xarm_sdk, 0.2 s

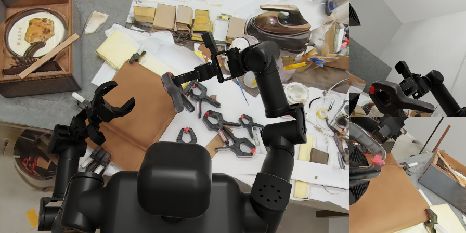R 467 7 224, -9 87 -49, 63 -33 -71, 22. L 402 167 276, 55 -76 35, -20 -52 -83, 94. Camera -37 5 1167, 36 0 -93, 4 -100 1
right.set_servo_cartesian([466.9, 7.1, 224.4, -124.6, -31.1, 25.4])
right.set_gripper_position(202)
left.set_servo_cartesian([401.9, 166.8, 276.4, -67.1, -26.0, -154.8])
left.set_gripper_position(850)

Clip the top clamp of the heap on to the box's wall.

right.set_servo_cartesian([474.6, 20.7, 245.1, -115.5, -27.4, 15.4])
right.set_gripper_position(0)
left.set_servo_cartesian([401.9, 148.5, 277.2, -67.6, -17.6, -158.5])
